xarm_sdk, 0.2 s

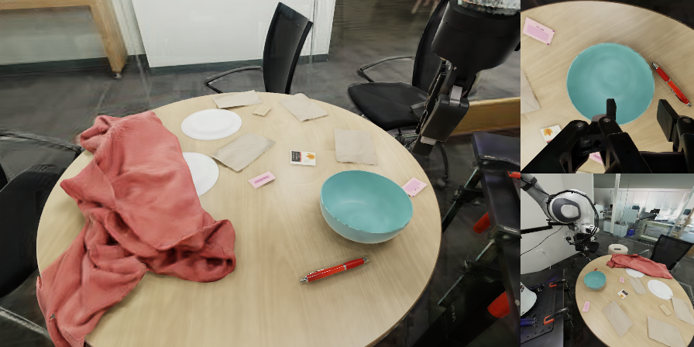R 372 107 243, 2 -9 -100, 7 99 -9, 44. Camera 453 497 459, 30 -70 -65, -92 -39 -1
arm.set_servo_cartesian([371.5, 106.8, 242.5, -174.8, 1.4, 176.0])
arm.set_gripper_position(423)

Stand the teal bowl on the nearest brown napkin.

arm.set_servo_cartesian([387.6, 121.0, 208.3, -173.0, 0.7, 176.6])
arm.set_gripper_position(426)
